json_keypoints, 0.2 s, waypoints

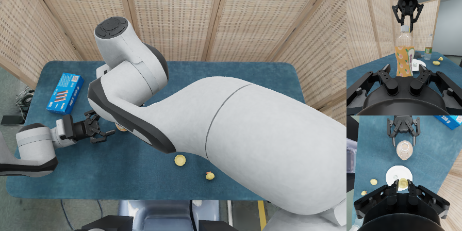R 524 104 229, 0 -1 -100, 95 32 0, 26. L 479 239 94, 38 -92 -6, -92 -39 1, 85. Camera 228 -27 844, 36 1 -93, 4 -100 1
{"right": {"points": [523.1, 105.6, 348.5, 501.7, 96.9, 228.5, 545.5, 111.9, 228.6]}, "left": {"points": [433.0, 349.8, 100.4, 430.8, 219.0, 94.0, 527.5, 259.4, 93.2]}}

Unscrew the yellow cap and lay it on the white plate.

{"right": {"points": [520.7, 71.4, 322.7, 511.2, 68.0, 202.7, 530.1, 74.6, 202.7]}, "left": {"points": [425.4, 373.7, 116.4, 422.0, 242.8, 111.1, 519.2, 282.4, 110.5]}}
